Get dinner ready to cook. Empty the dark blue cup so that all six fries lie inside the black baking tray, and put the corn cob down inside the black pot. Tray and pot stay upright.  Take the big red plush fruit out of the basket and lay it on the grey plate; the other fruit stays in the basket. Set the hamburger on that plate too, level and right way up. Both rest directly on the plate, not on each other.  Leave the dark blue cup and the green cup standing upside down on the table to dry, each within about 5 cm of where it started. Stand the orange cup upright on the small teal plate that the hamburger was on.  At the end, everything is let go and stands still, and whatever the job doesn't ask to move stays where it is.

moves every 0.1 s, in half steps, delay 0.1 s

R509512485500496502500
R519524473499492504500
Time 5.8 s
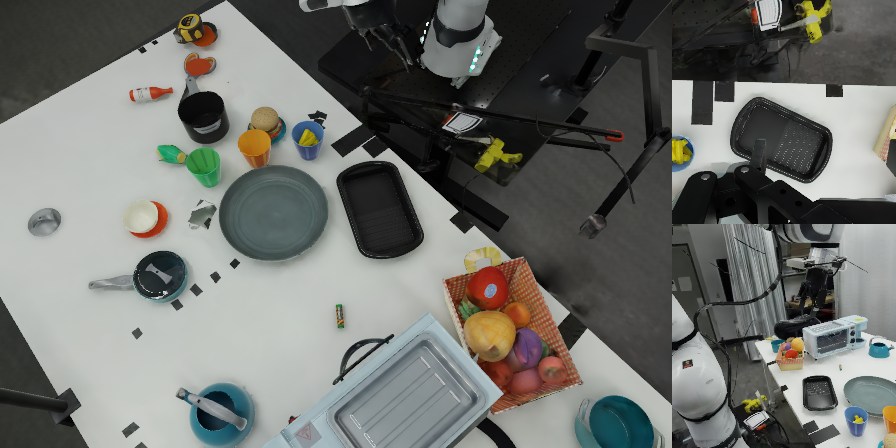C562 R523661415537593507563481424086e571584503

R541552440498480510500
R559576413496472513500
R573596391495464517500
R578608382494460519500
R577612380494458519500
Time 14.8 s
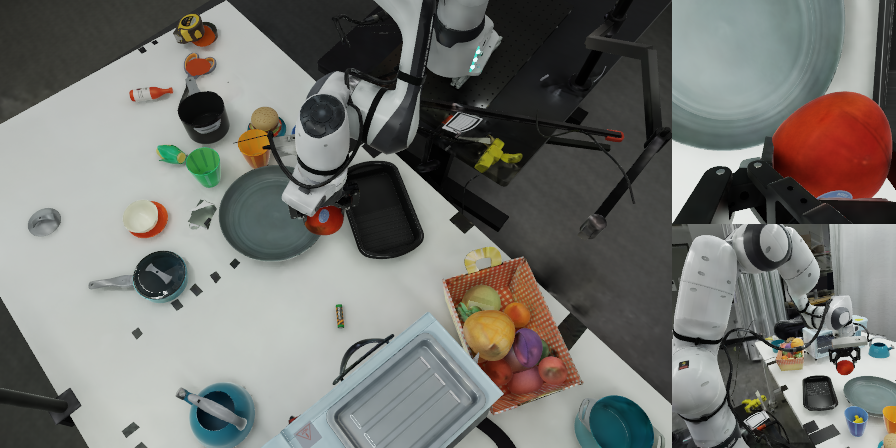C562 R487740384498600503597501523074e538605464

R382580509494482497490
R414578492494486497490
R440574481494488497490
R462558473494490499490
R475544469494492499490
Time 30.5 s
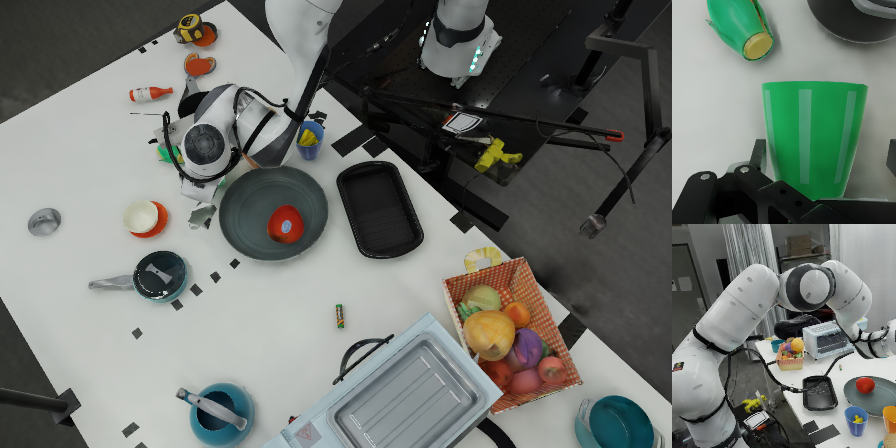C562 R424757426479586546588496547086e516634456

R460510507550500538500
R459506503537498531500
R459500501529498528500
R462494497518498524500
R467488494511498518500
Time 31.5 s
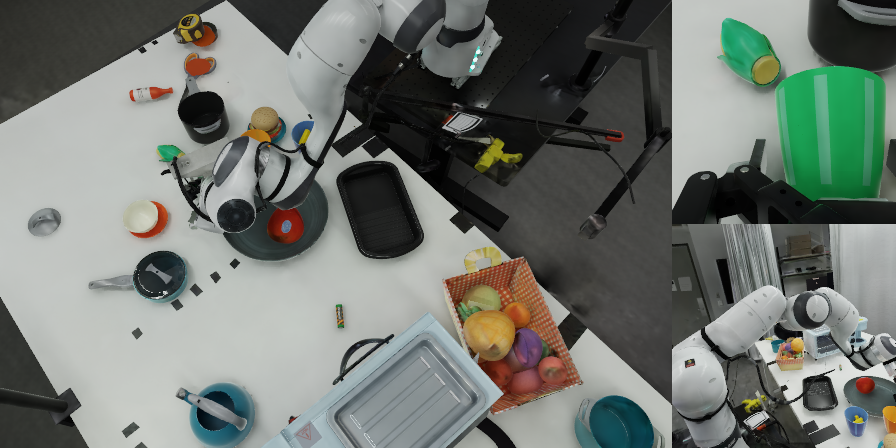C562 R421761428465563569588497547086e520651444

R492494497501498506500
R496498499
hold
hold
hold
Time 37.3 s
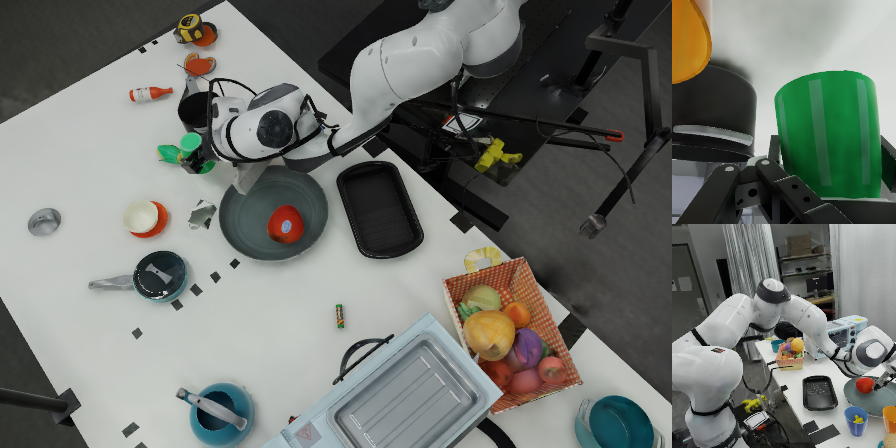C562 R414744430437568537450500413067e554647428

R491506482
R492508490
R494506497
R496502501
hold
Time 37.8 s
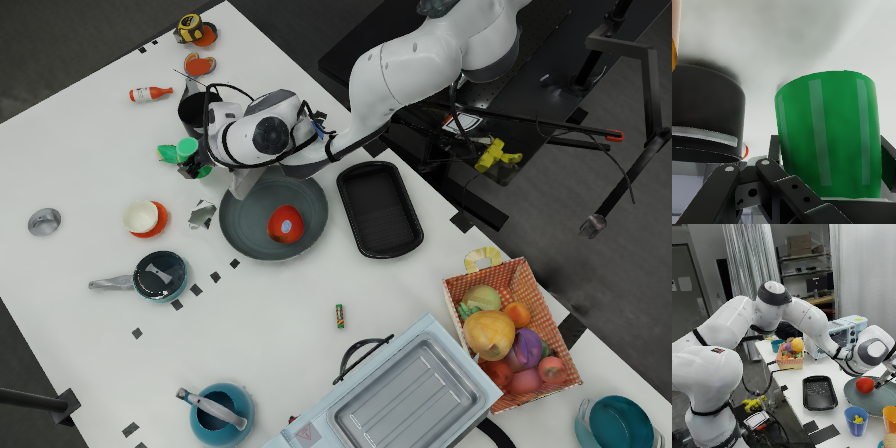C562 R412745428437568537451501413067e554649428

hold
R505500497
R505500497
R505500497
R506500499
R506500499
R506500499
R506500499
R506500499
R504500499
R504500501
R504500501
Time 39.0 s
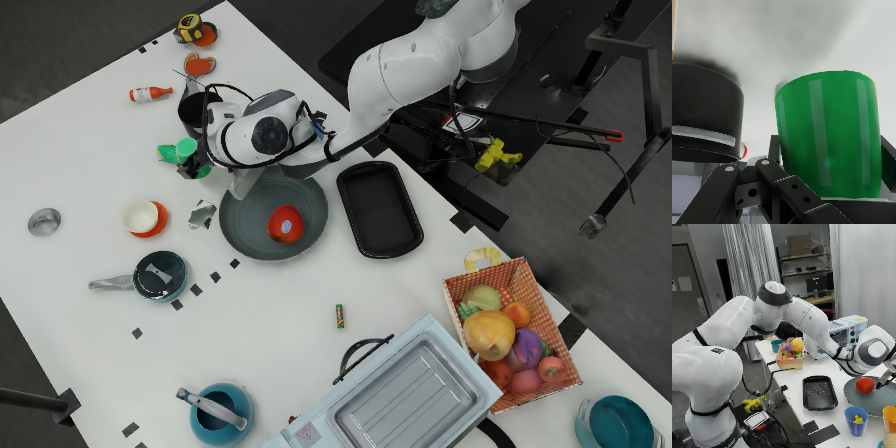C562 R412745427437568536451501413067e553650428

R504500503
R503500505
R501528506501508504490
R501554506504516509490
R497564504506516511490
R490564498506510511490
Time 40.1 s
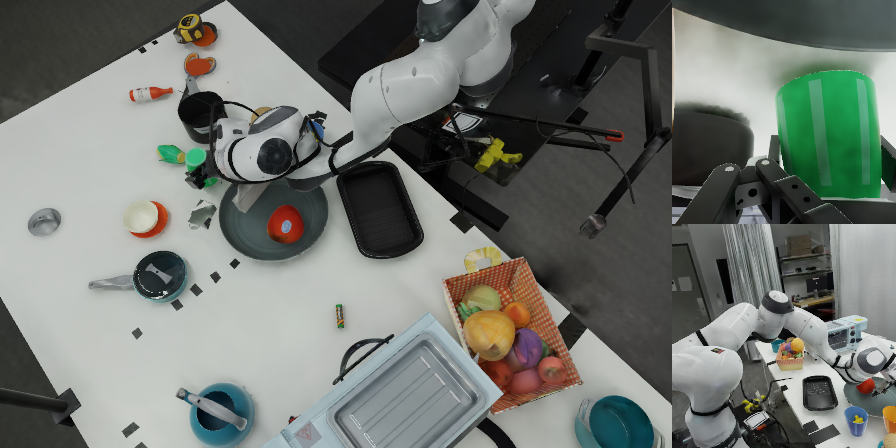C562 R415756429438567541446501416066e554658426

R482514497501502506490
R482510497501502506490
R484510497501502506490
R484510497501502506490
R484510497501502506490
R484508497501502506520
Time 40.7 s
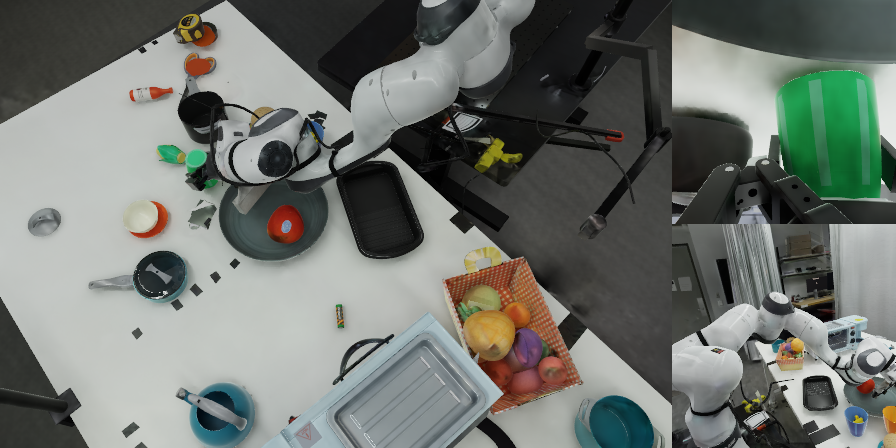C562 R414757428438567541445501416066e553660426

R486504499503502505520
R489500502504502503520
R494498501502500502513
R496494499
R500494500
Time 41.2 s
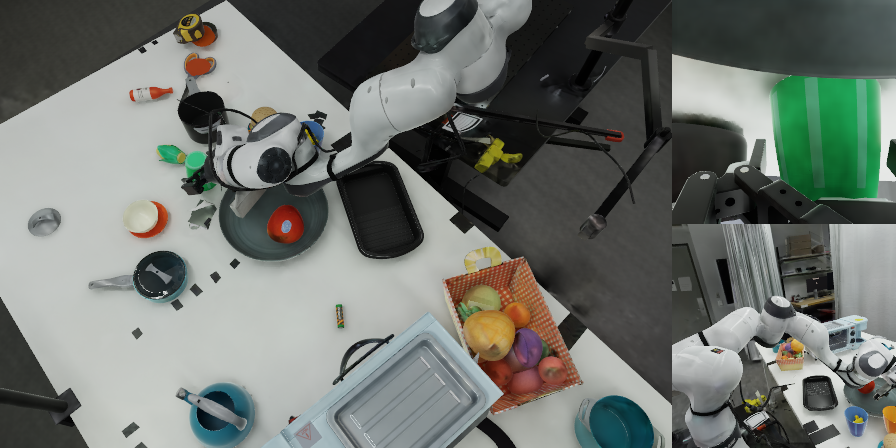C562 R412758428437565542445500417086e553663426

R502494500
R504496501
R504498501
R504498501
R504498499
R504498499
R504500501
R504498501
R504498501
R504500501
R504500501
R504498501
R504498501
R504500501
hold
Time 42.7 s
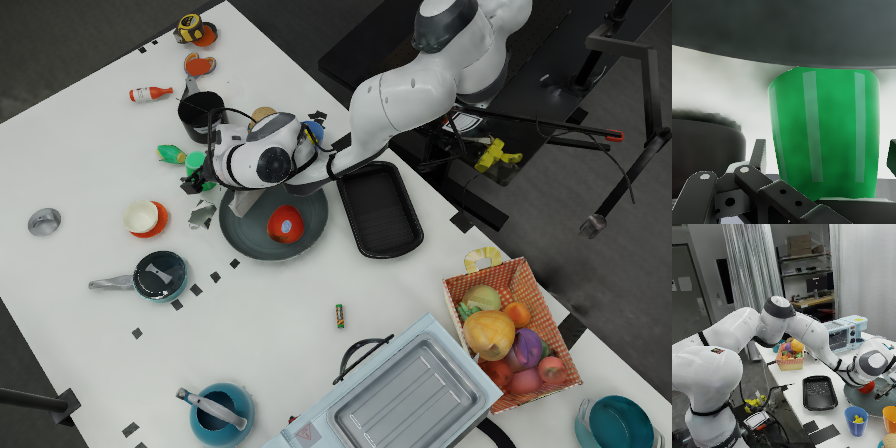C562 R412758428436565542445500417086e553663426

hold
hold
hold
hold
hold
R505488497500500498480
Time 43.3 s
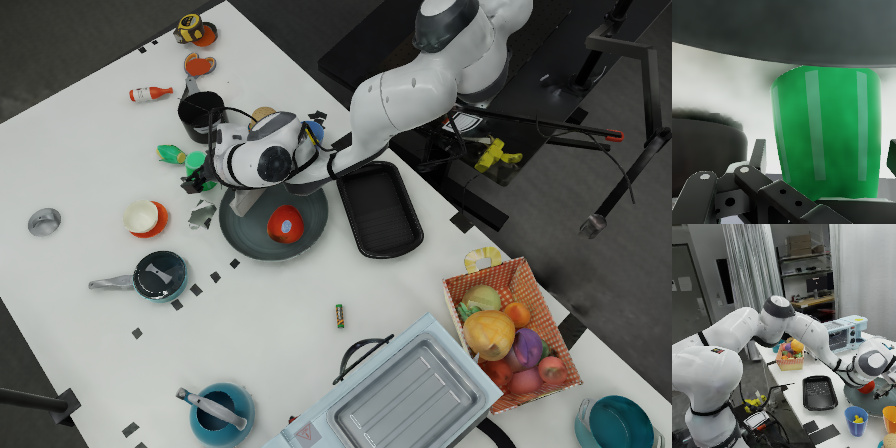C562 R412758428436565542445500417086e553662426

R507472493500500498480
R514434490499502494483
R516398489499502492493
R500394502495508473500
R481404513492514454500
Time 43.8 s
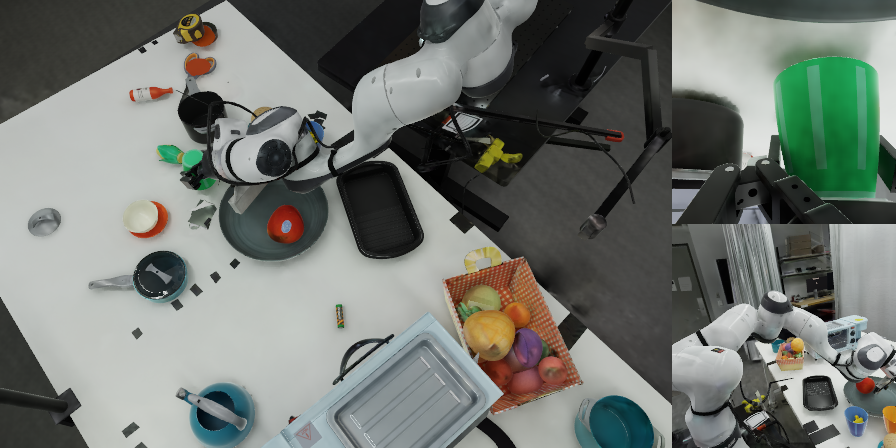C562 R413750426437566541445500416066e553657427

R457440525488516441500
R432470526486516434500
R418498524485512438500
R417516521486510445500
R428534517490508453500
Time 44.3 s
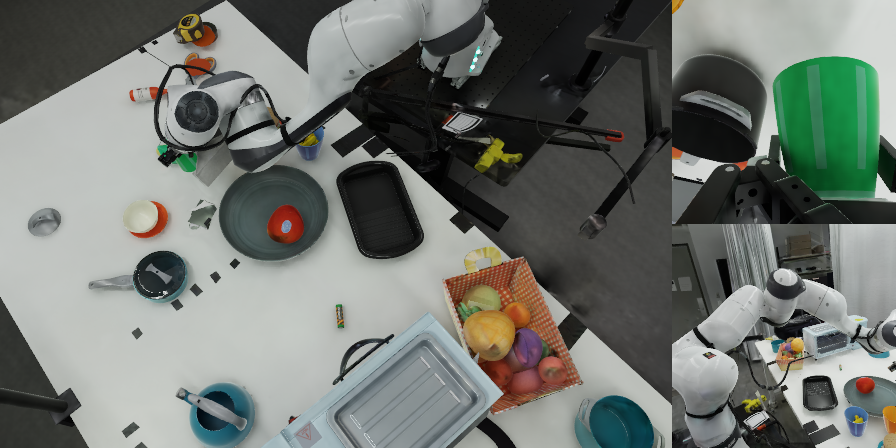C562 R406740433471587540440516422066e533642439

R443552514495506460500
R460558507499502473500
R473562503503500482500
R486556499506500491500
R495546495507500495500
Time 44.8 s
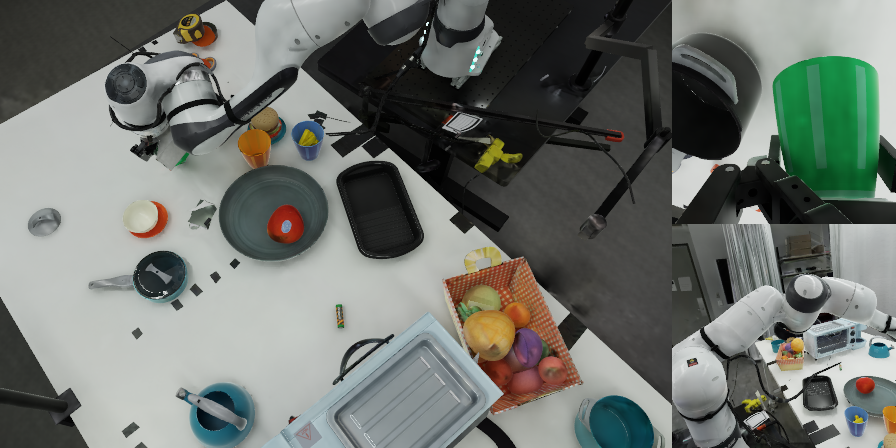C562 R398743436487593535442521422066e517647449

R498534498507502495500
R500528500507502495500
R499526506507504497500
R497526508507504497500
R495524507504504499500
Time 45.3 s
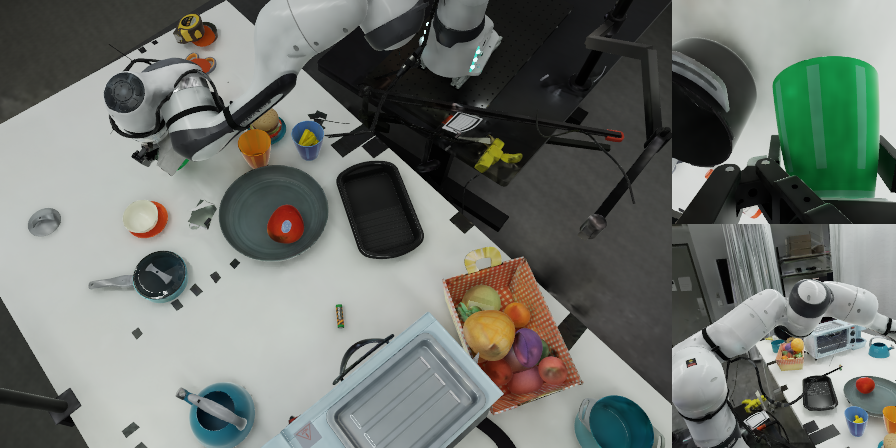C562 R399746435489592537443524422066e515651450

R494516501
R493506495
R496496491
R498490491
R501488496
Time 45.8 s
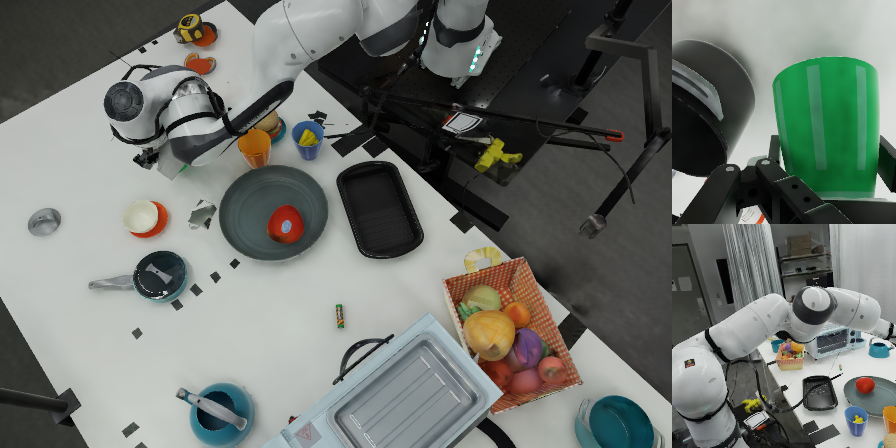C562 R398749435489592538442525423066e513654450

R502492502
R503494505
R504496503
R506498503
R506498501
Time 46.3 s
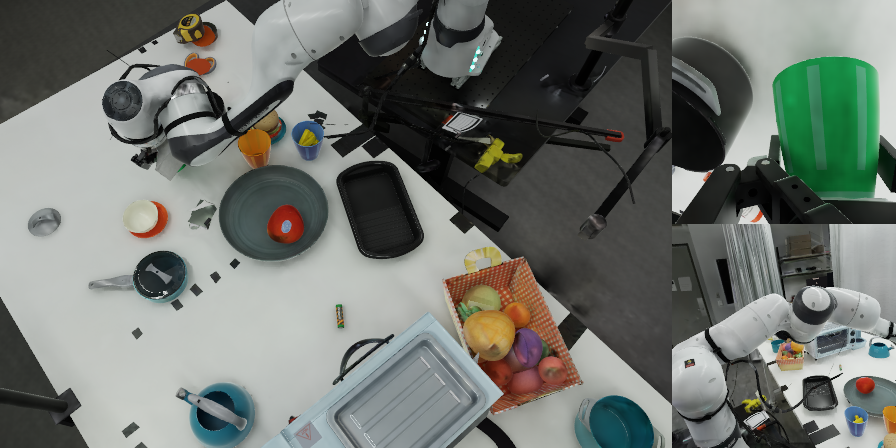C562 R397748435489592538442525423066e513654450

R506498501
R506498501
R506498501
R506498501
R506498501
R504498501
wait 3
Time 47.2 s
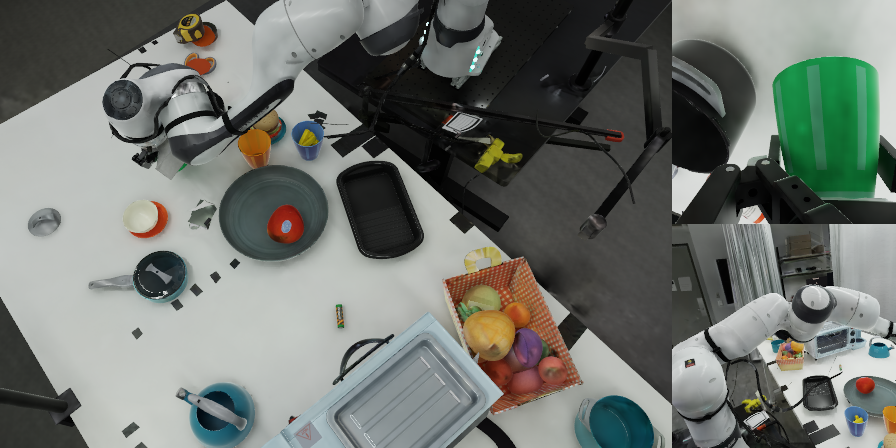C562 R398748435490592538441525423066e514653450

hold
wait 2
R496498501496484499500
R493496505492472497500
R490492510483448493500
R492488513474430485500
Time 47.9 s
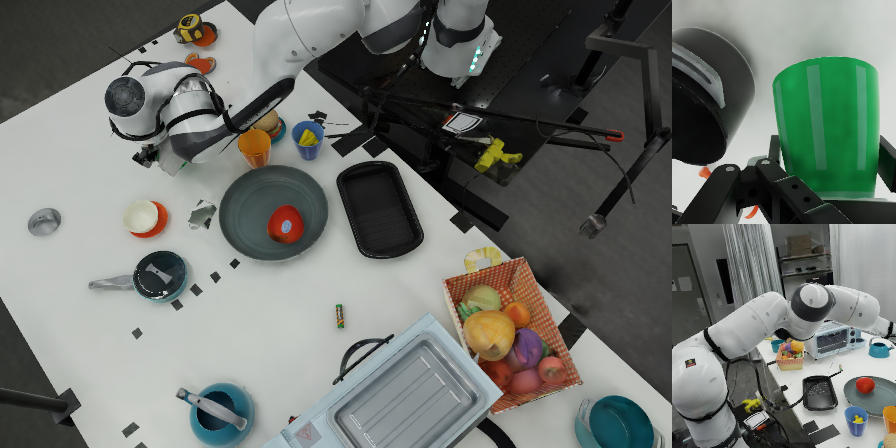C562 R397748436487592536449525418066e514651451

R493484517469416478500
R494480519466408473500
R490480519469406470500
R487480518471406470500
R485488514474418473500
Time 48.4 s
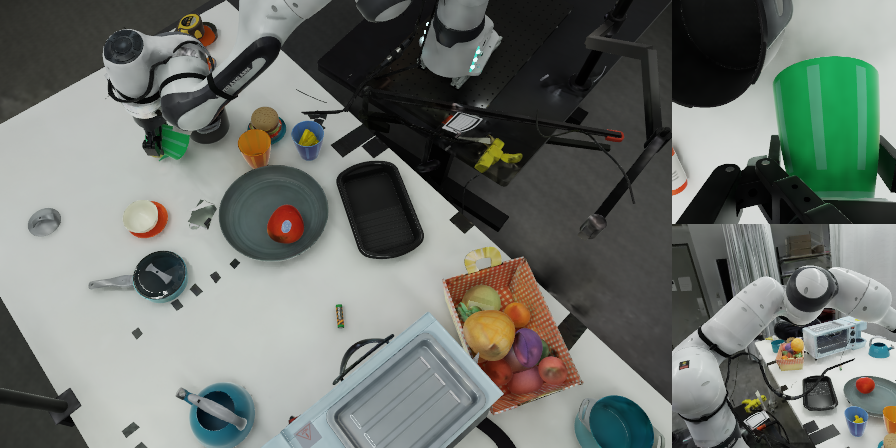C562 R395746441489599511509512401066e511640459

R486498510480428474500
R486508501487448481500
R482514497492466488500
R481516494495480493500
R478516496498490498500
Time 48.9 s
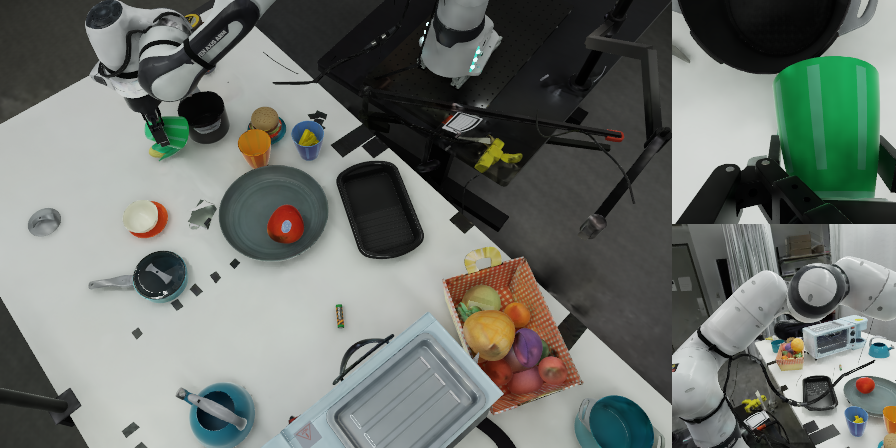C562 R396745442500600501541501409066e505638468

R478514498
R477512502
R477510504
R477508506
R477506504
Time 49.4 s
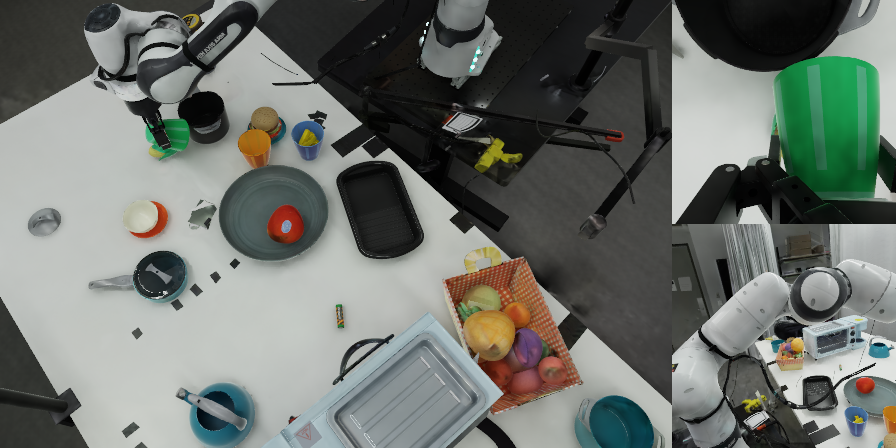C562 R396747442501600501543500410066e505640468

R478500500
R483494495
R491490492
R497490493
R500494498
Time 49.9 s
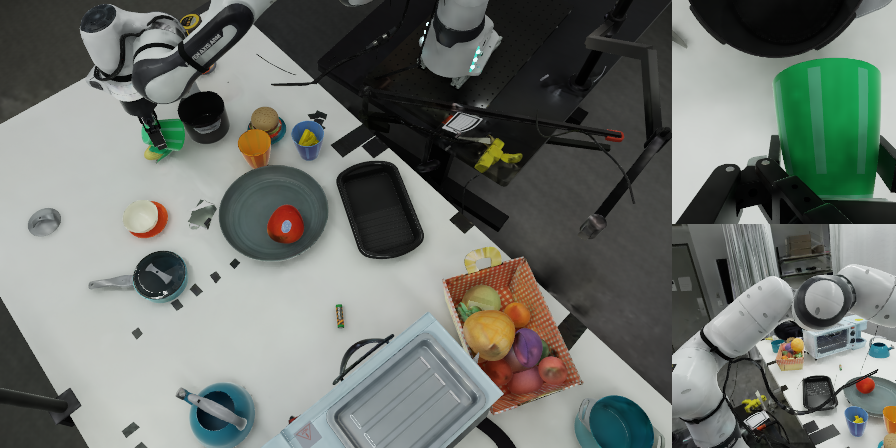C562 R393747442500600500543500410066e503643469

R504496503
R504500503
R504500503
R504500503
R504500501
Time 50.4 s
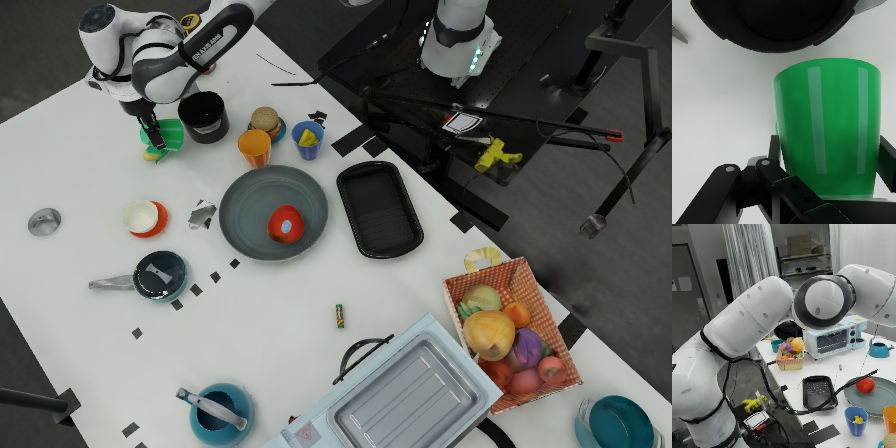C562 R392747442500600500543500410066e503643469

R504500501
R504500501
R504500501
R504500501
R504500501
R504500501
R504500501
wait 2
R502496500
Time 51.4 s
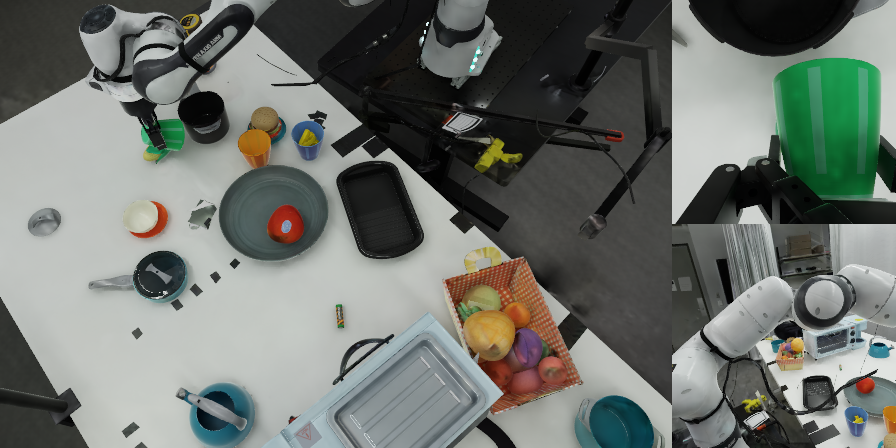C562 R393747442500600501543500410066e503643469

R500496500
R500496502
R500496502
R500496502
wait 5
R499484508495486503500
R499466516492470509500
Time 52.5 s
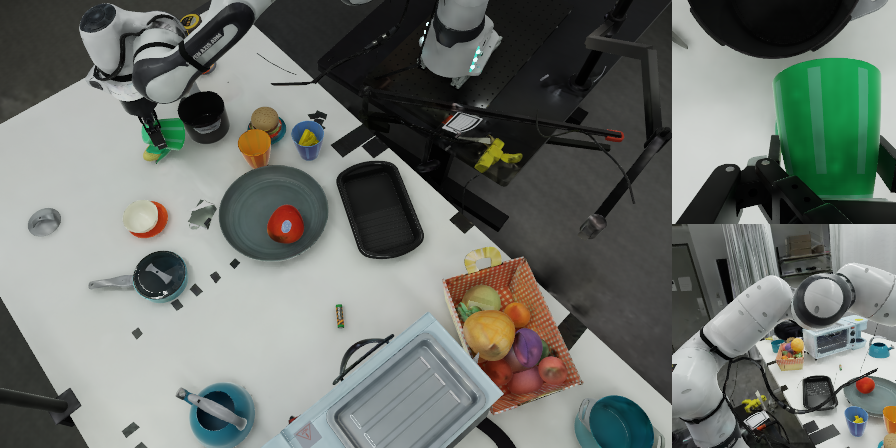C562 R393747442500600500543500410066e504640470

R502438531484446511500
R509416540477428514500
R514406547467414512500
R519402552461406511500
R519416552458402507500
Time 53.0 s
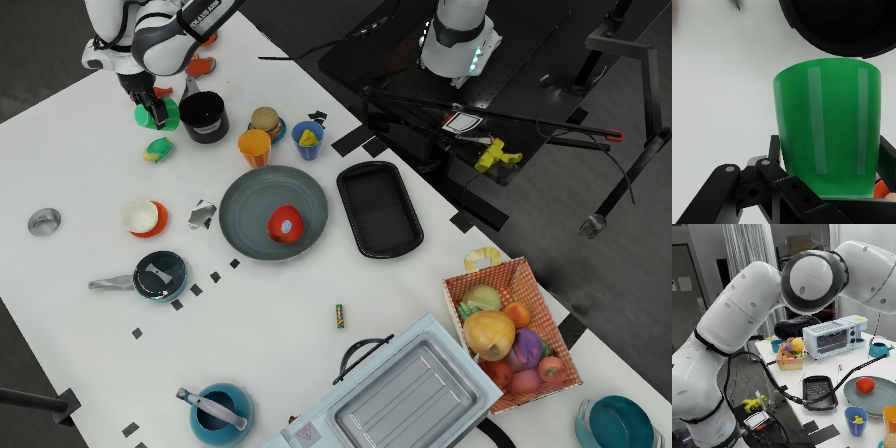C562 R392734450494599489578497437066e505630477

R517432550454400506500
R516474544455400500500
R514512537454402498500
R502562521460422497500
R486600508466440498500
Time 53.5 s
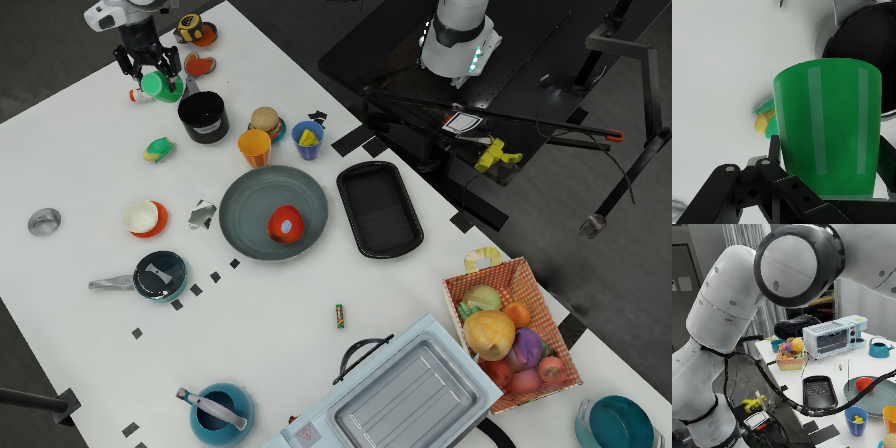C562 R398729462510594467599487495066e503625492

R477608494476462500500
R472600485482478501500
R473578483484488499500
R477564484486492499500
R482558487488496500500
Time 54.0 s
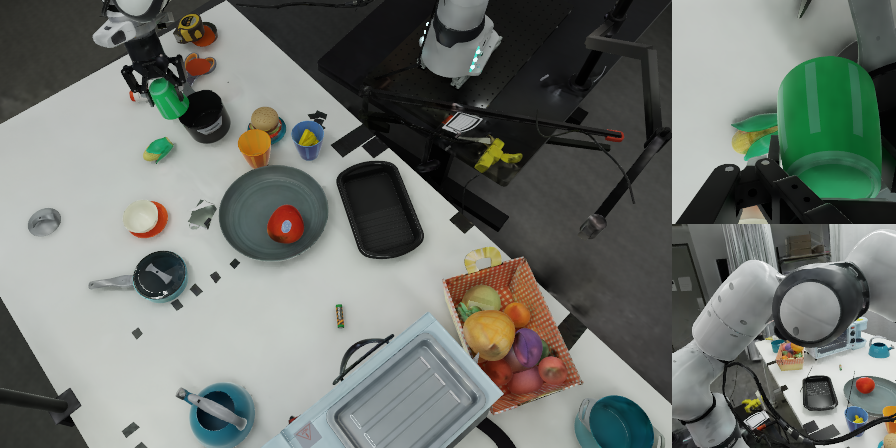C562 R397741462516592464598487512067e498635496

R486556489488496500500
R490556490490498498500
R492554490490498498500
R493554493490498498500
R493554493490498498500
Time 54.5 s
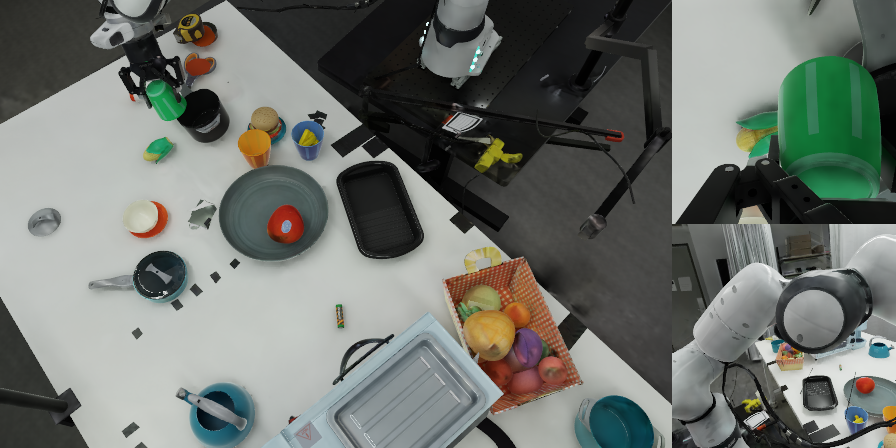C562 R396741462516592463598488513067e497637496

R495554493490498498500
R495554493490498498500
R495540495492498499460
R496526497494500499460
R498514498498500500460
R502500500500500500490
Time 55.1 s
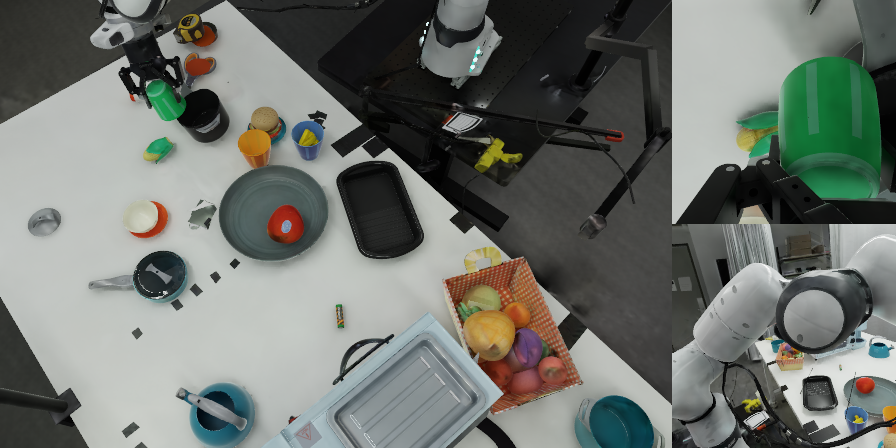C562 R396741461516592463598488513066e497636496

R502484502
R502466502
R507434485500512502490
R516408468501524506490
R535412433502542511490
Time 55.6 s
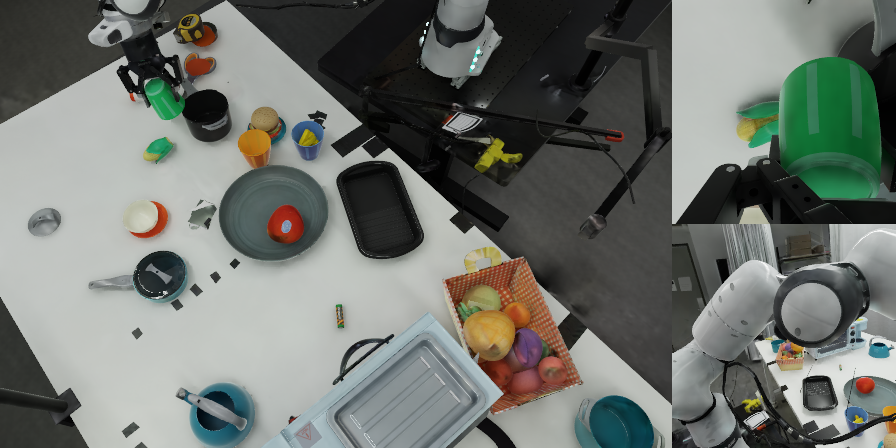C562 R396735459514592464599489510065e500631493

R552426404501558516490
R574456375503572519490
R590482364504584521490
R596522373507584520490
R594554385507582520490
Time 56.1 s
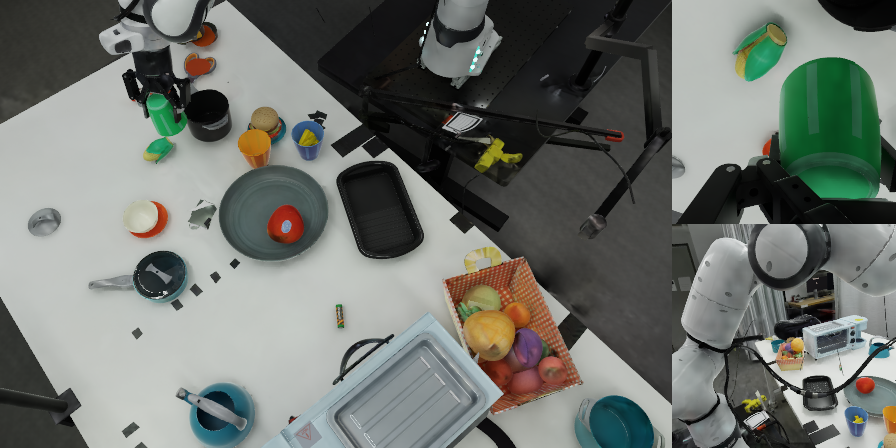C562 R406728432486594467595503468065e513615483

R575588426505566515490
R550610458504550511490
R520610493503532507490
R494602513501522504490
R476578518500516502490
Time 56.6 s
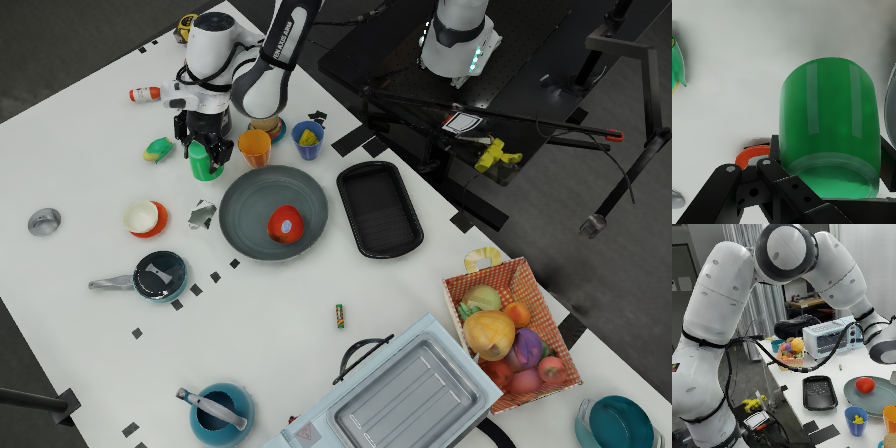C562 R421744419473593477583510445065e521614469

R471556513498512502490
R469530502495508503490
R468512496493506503490
R467506494493506503490
R469504494494506501490
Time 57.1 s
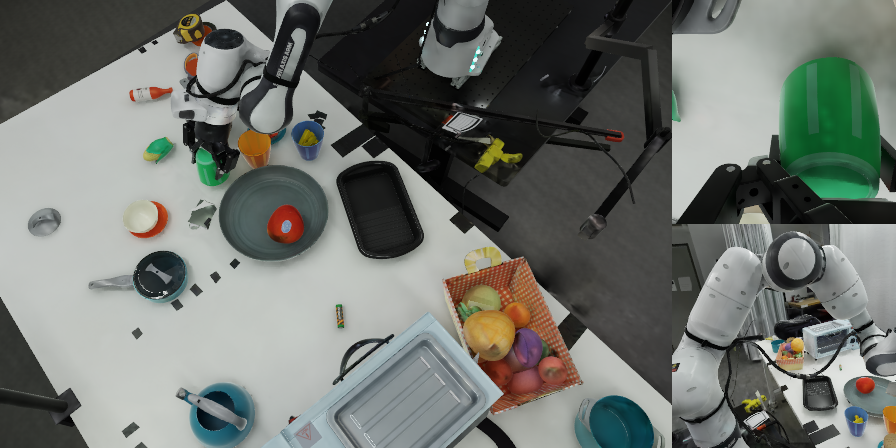C562 R422752422472594479581512443065e518618467

R468504496494506501490
R468504496494506501490
R472506497494504501490
R480508496
R488508498
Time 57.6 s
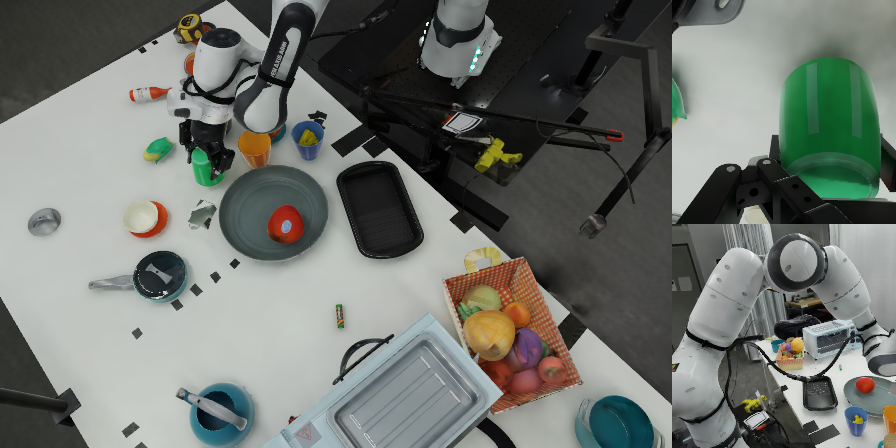C562 R419752421471593478579510440065e517620467

R494504497
hold
R503498496
R504496499
R504496501
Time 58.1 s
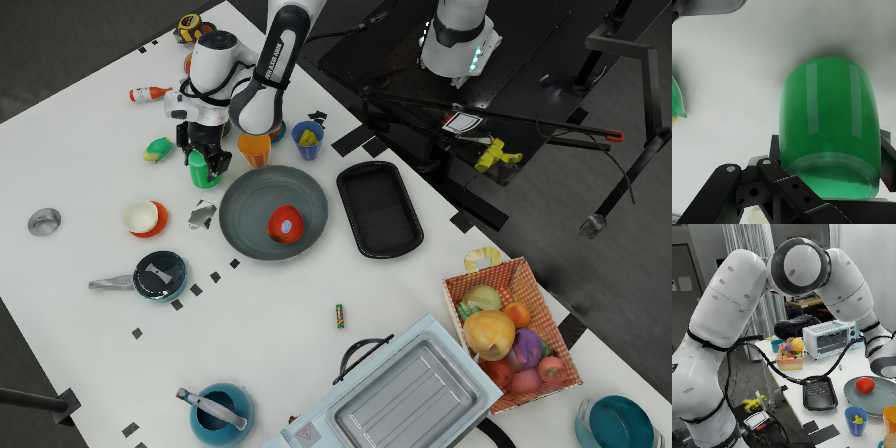C562 R417753421470593477579510440065e516621467

R504496503
R504498503
R504498503
R504498503
R504498503
R504498503
R504498503
R504498503
R504498503
R504498503
R504498503
R504508503507500497490
R504518503511500496490
R504524501513500494490
R502530498513502494490
R496532497511502494490
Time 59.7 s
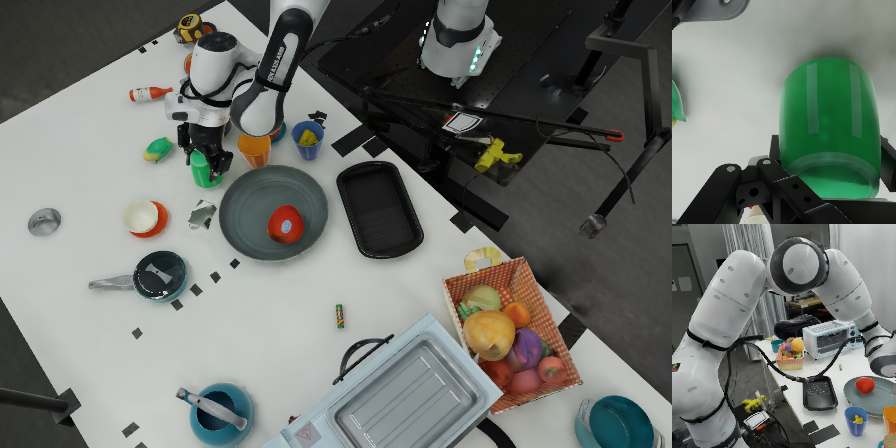C562 R419754421472594480580511441065e517621465

R492534497511502494490
R486528497509502496490
R482520497507502497490
R483516495
R485514495
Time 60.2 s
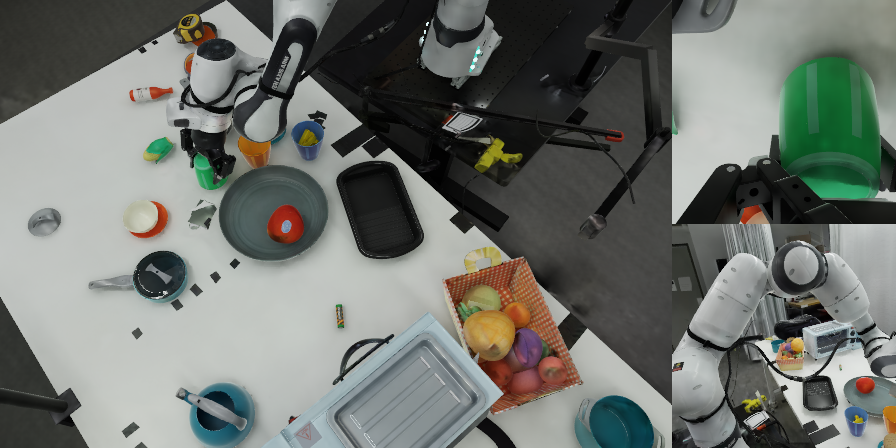C562 R420756422474595483580511441065e518623462

R485514495
R487514496
R487514496504502501521
R491510496502500500521
R494506497502500500521
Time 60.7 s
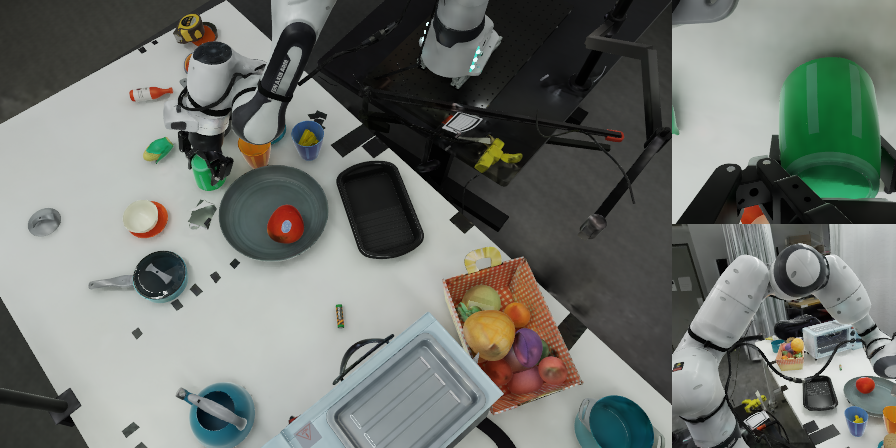C562 R418758421474595485580512441072e517624462

R498502498500500500514
R500498500500500500505
R502498502
R504498503
R504498503
R504498501
R504498501
R504498501
R504498501
R504498501
R504498501
R504498501
R504498501
R504498501
R504498501
R504498501
R504498501
R504498501
R504498501
hold
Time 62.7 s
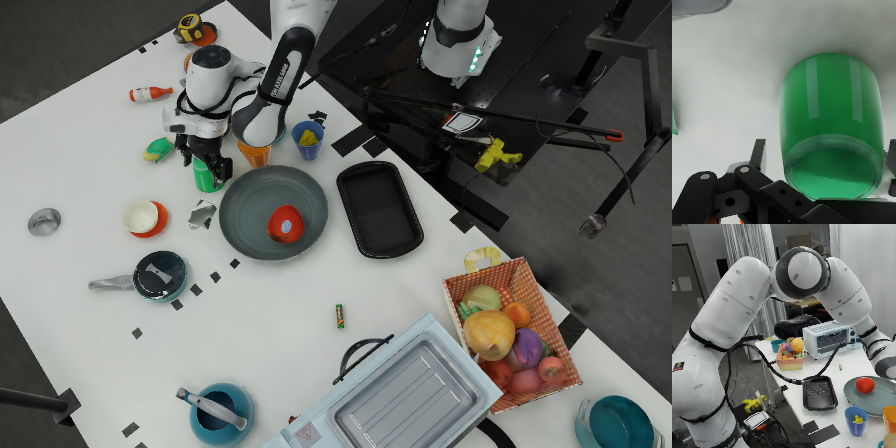C562 R418758421474595485580513441086e517625461

hold
hold
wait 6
R500484502
R500470502
R503430507
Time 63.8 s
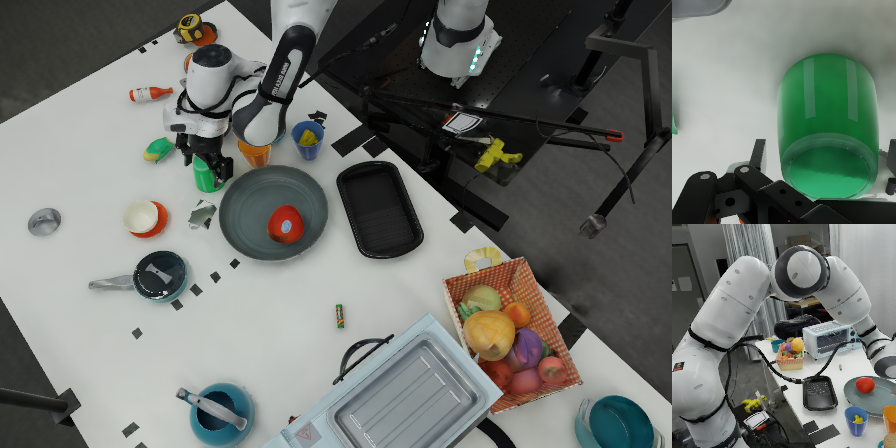C562 R418757421474595485580512441086e518623462

R506396513
R479394547494506499500
R453404579486512497500
R425448608480516496486
R406486623476518498486
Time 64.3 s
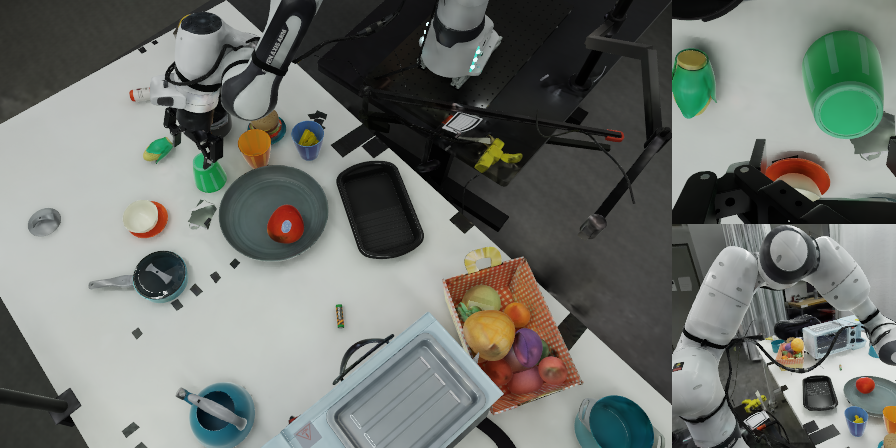C562 R412740428473594482578510438083e519616469

R403518610476516498489
R401532588476514500500
R407542550480510500500
R414550525483508503500
R433550502487506502500
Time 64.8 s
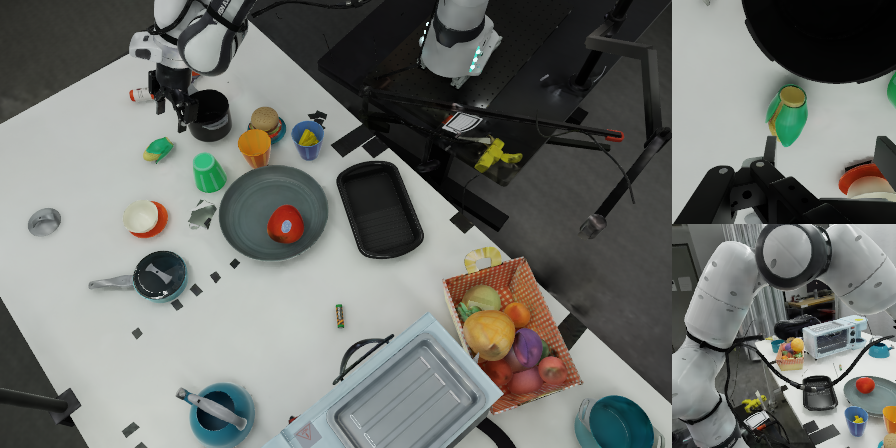C562 R400742448472592474573503431072e512617481

R447546488489504502500
R460534483491504502500
R466522486493502503500
R471514491493502503500
R472512495493504503500
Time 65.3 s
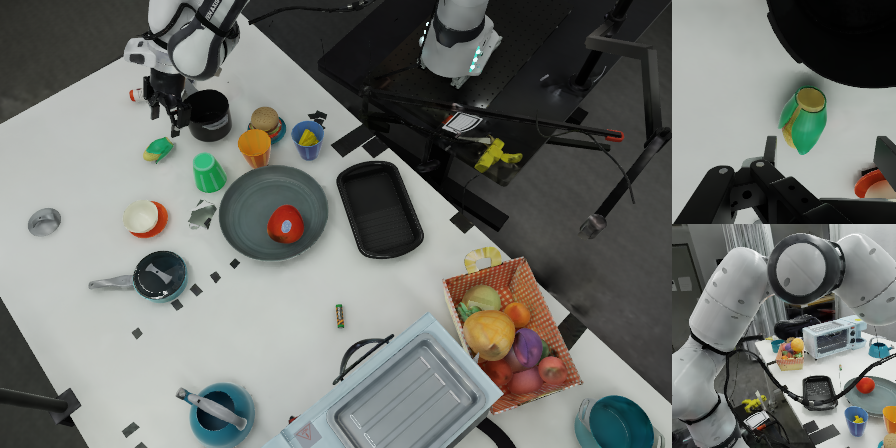C562 R395746448472592472572501431072e507623482

R474512495494504501500
R476512498496504501500
R480512498
R486510497
R492506499
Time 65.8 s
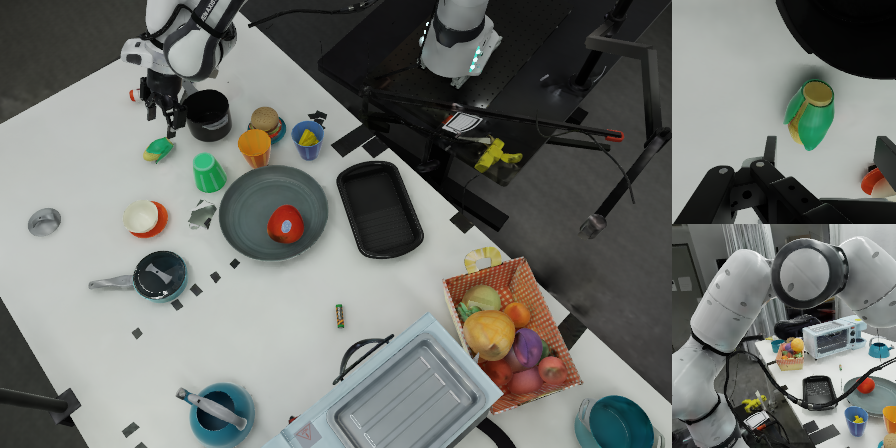C562 R393747448471591471571500429072e506625482

R496502497
hold
R502496498
R504496501
R506498501
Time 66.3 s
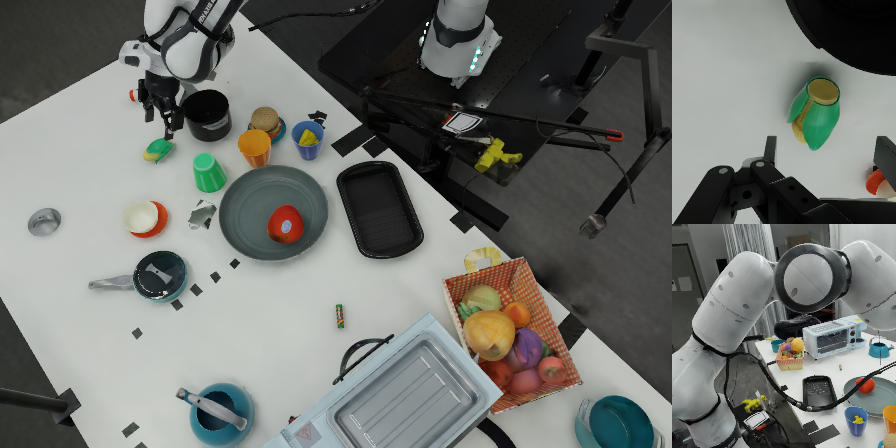C562 R392748447470591470571500429072e505627482

R506498501
R506498501
R504498501
R504498501
R504498501
R504498501
R504498501
R504498501
R504498501
R504498501
R504498501
R498510498
R491524492
R484546485
R475566479
R468576476
R460578474
R459564478
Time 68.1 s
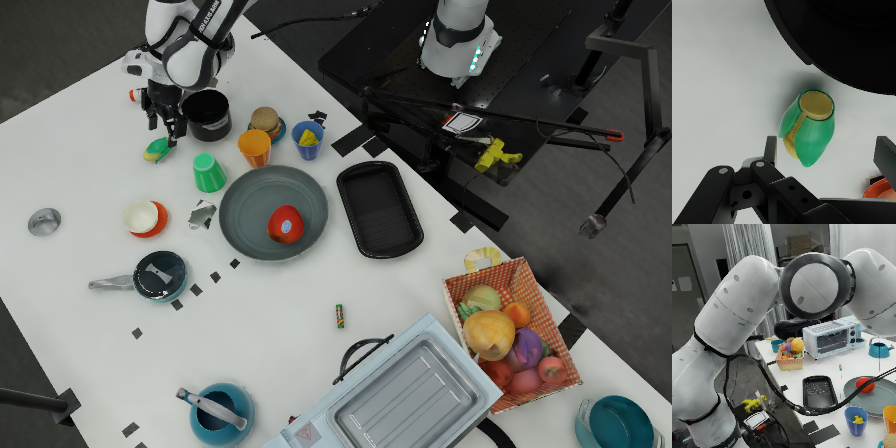C562 R392754445473591470571498430072e503630481

R459550482501504506500
R466532488501504506500
R471520491501504506500
R475514493501504506500
R477512494501504506500
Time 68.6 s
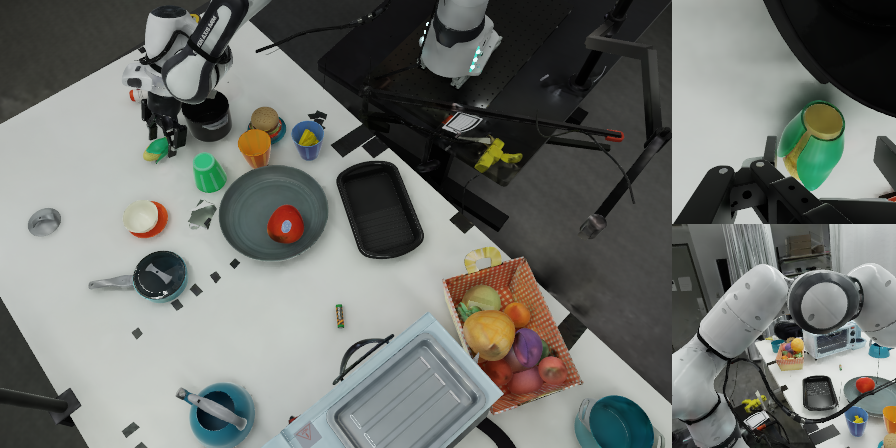C562 R390760443473591470572498430072e500637480

R476512496501504506500
R478512496501504506500
R478514496501504504460
R480514496501504504460
R486512497502502502460
R490508498502502502460
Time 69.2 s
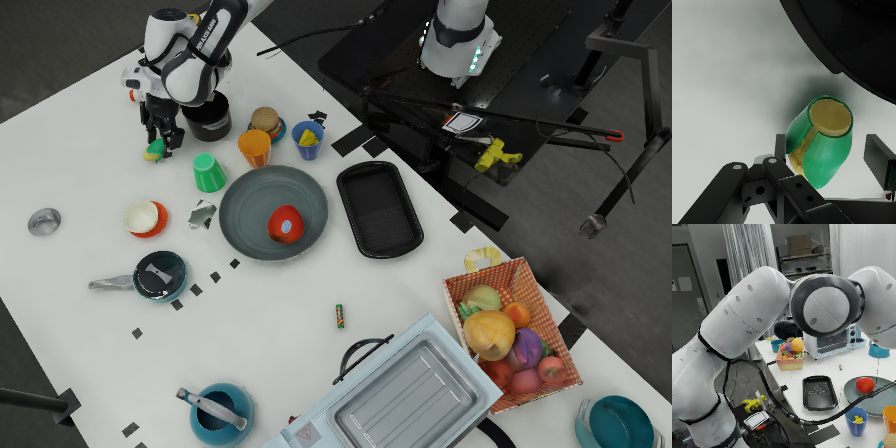C562 R388761443471591470571499429055e500638480

R496502499500500500460
R500500500500500500460
R502500502500500500460
R504500503502500498460
R504500503
